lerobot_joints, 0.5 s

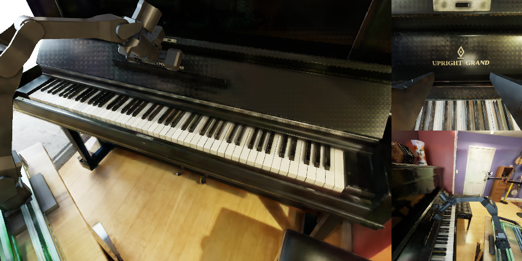R joints 3 121 104 -31 -14 -14, 560 72 163, 63 27 -73, 39 -92 -1, 86. Camera 166 -548 550, 45 55 -71, 73 -68 -6
{"j1.pos": 3.1, "j2.pos": 121.2, "j3.pos": 103.6, "j4.pos": -31.1, "j5.pos": -13.9, "j6.pos": -14.2, "grip.pos": 100}

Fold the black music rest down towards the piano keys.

{"j1.pos": 0.5, "j2.pos": 109.1, "j3.pos": 94.0, "j4.pos": -34.0, "j5.pos": -15.6, "j6.pos": -16.2, "grip.pos": 100}
